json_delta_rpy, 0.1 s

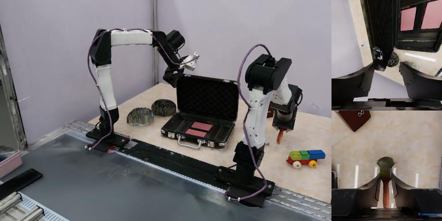R 387 -365 65, 77 3 -64, 4 -100 0, 34. L 322 117 228, 41 -39 -82, -90 -4 -43, 76. Camera -836 -459 670, 79 44 -42, 49 -87 0

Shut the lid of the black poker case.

{"right": {"position": {"x": 0.2, "y": -1.1, "z": -7.5}, "rotation": {"roll": 0.0, "pitch": 0.4, "yaw": 0.0}, "grip": 0.00}, "left": {"position": {"x": -11.1, "y": -0.4, "z": -2.8}, "rotation": {"roll": 0.3, "pitch": -0.6, "yaw": -0.3}}}
